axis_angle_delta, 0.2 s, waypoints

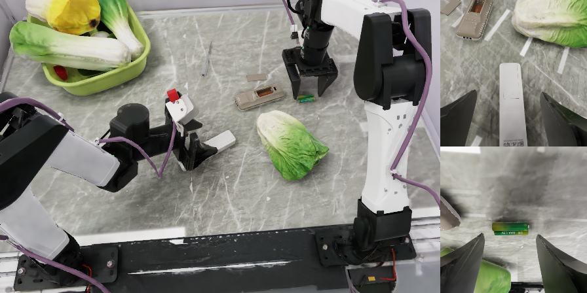R 403 -264 28, -2 0 -100, 8 -100 0, 65. L 260 12 66, 39 -89 -24, -91 -41 8, 79. Camera -130 9 715, 48 -4 -87, -8 -100 0

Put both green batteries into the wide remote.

right gripper: 6.6
left position: 4.9 -3.3 3.4; rotation: -0.59 -0.75 -0.31 8.0; gripper: 8.0
